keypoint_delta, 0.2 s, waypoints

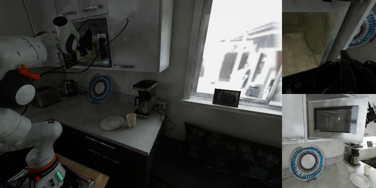R -454 5 961, -11 47 88, 6 88 -47, 0. Camera 644, -1 36 93, 100 2 0

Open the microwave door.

R499501497494495502495503498
